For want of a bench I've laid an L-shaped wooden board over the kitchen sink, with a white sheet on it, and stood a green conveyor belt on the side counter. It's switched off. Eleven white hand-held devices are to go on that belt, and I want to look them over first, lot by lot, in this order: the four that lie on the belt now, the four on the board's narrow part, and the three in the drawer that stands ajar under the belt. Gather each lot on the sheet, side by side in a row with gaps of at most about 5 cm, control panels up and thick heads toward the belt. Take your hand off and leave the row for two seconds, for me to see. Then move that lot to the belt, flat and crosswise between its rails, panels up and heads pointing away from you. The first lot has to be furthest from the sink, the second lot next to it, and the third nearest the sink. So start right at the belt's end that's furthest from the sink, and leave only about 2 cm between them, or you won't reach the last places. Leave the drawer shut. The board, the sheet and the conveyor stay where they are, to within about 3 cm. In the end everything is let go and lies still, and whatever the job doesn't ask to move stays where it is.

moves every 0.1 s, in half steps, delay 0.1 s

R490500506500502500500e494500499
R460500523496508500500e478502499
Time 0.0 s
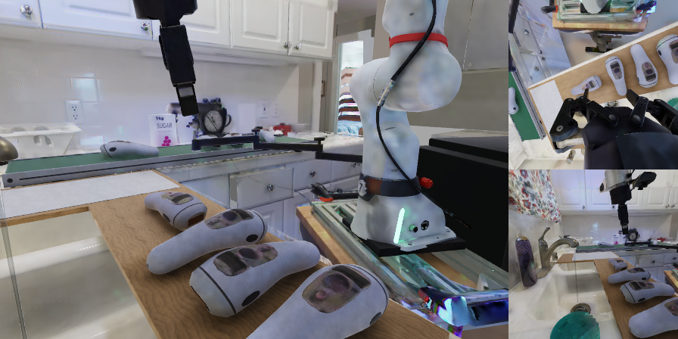C513 R475504361512595528526524407088e566409403

R414498553493518501500e452506501
R357498597487530502500e419510506
R305500651482542504500e387518515
R340504624485532503500e402518512
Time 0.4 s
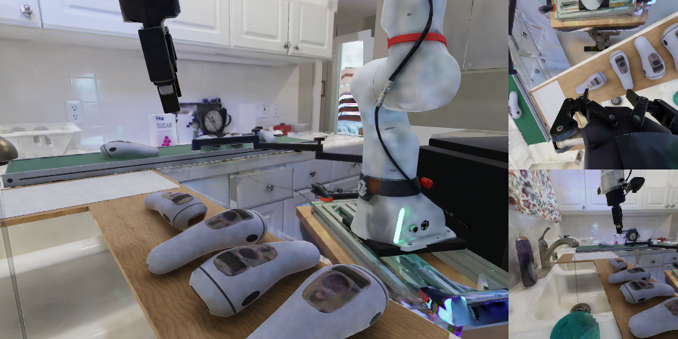C513 R466503369513596523517521404088e562410404

R320512668484536505500e384526525
R312518721484544507500e372538546
R353512672486534508500e397532542
R343518752485544510500e385544571
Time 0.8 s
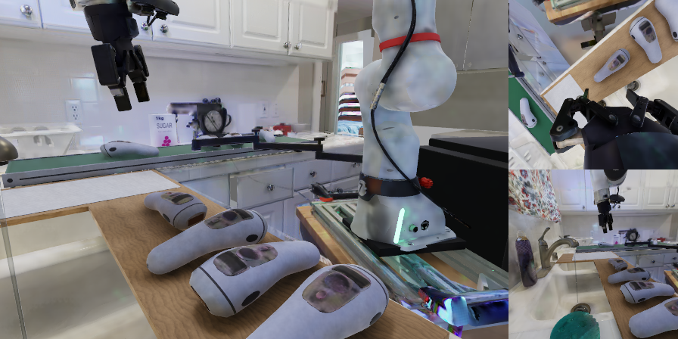C513 R439505401514598513493515401088e547413409

R391514677489532508500e416536557
R388522760489542512500e407550586
R419516684490530510500e432540565
R427526786492542514500e424558600
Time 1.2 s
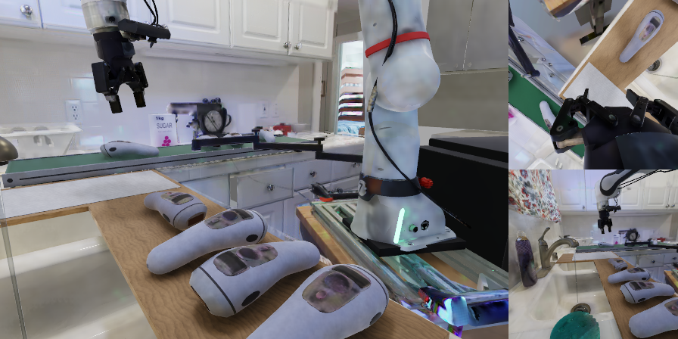C513 R425508437512599507472510405088e535418419

R448520711494530511500e444546577
R471532810495540513500e443564612
R481526725496528511500e458552584
R515538812499540513500e463570617
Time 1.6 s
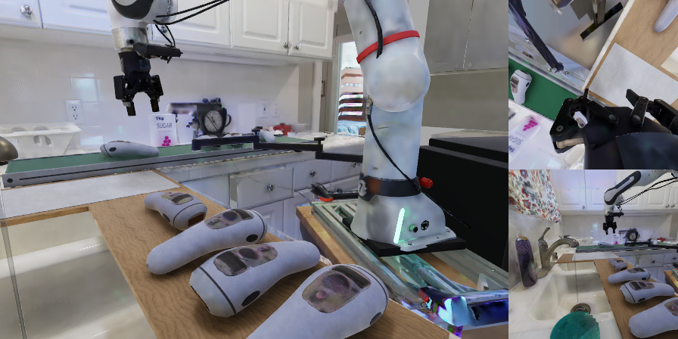C513 R422512471509599505456508411088e529424430

R512528723499528511500e473554586
R555538798502538513500e482572616
R539526711501526510500e488556585
R587538774505534512500e500572607
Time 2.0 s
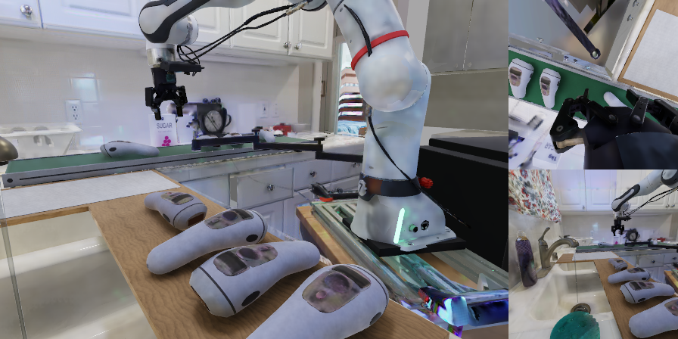C513 R430518512506600505439508421088e526431444

R560526693504522509500e500556578
R604536738506530510500e513570596
R638542754509532509500e524578605
R608530699507524508500e521564582
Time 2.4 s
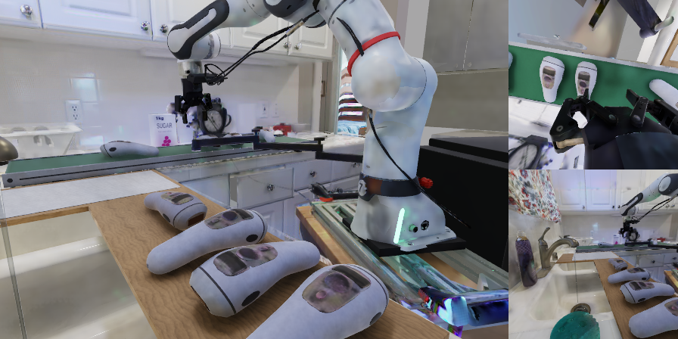C513 R449524550505600508426509434088e529440459

R621532690507522508500e528566582
R604528655508518507500e524560568
R577518618506514506500e518550551
R539508574504508505500e509536533
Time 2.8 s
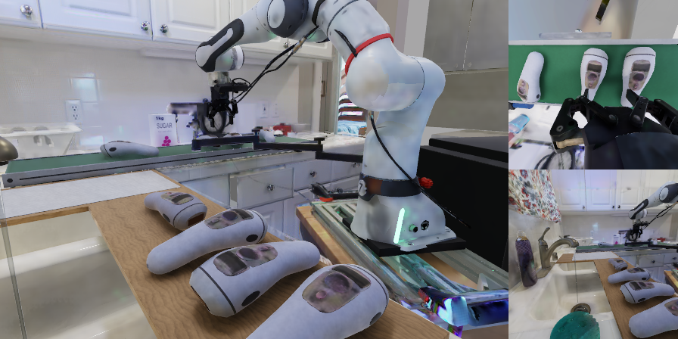C513 R467529573505599510419510443088e533446468

R506500540504502505500
R486494517
R482492508
R486494508
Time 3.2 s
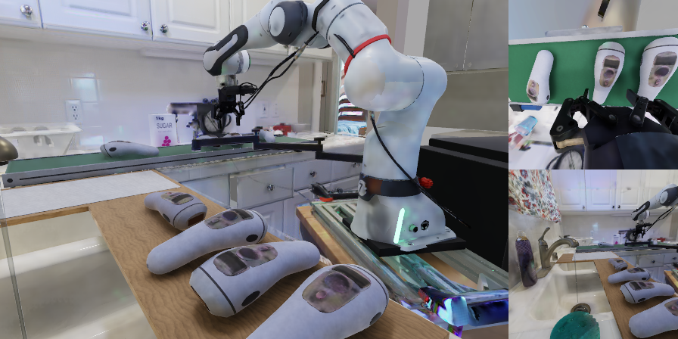C513 R472530579504599511417510445088e534449471

R490494510
R492498510
R496500507
R498502504
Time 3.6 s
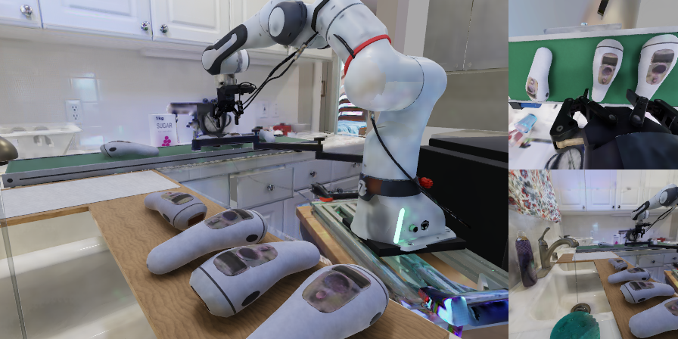C513 R470529580503599512417509445088e534450471

hold
hold
hold
hold
